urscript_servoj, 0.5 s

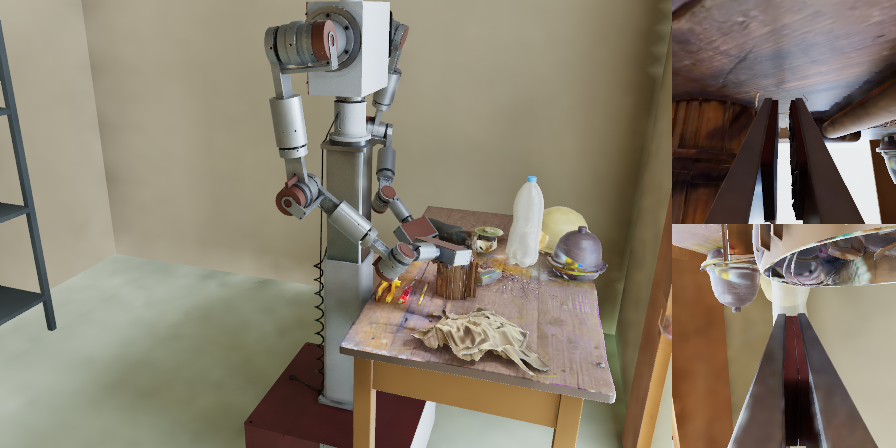R joints 96 -93 -89 -47 90 59 55, 387 -49 176, 42 87 -25, -90 43 0, 0. L joints -72 -77 157 -70 84 40 77, 272 139 50, 69 -33 -65, 43 90 0, 5. Torso joints 364. Base. Camera 597 -1788 884, -32 88 -34, 94 34 0
servoj([1.6820, -1.6277, -1.5545, -0.8161, 1.5775, 1.0371, 0.9653]) # right
rq_move(255) # right
servoj([-1.2538, -1.3469, 2.7481, -1.2254, 1.4729, 0.6909, 1.3405]) # left
rq_move(241) # left
set_torso([0.364])
set_base([0.000, 0.000, 0.0000])

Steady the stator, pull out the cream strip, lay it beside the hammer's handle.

servoj([-1.2240, -1.4196, 2.5961, -1.1320, 1.6551, 0.5827, 1.2658]) # left
rq_move(255) # left
set_base([0.000, 0.000, 0.0003])
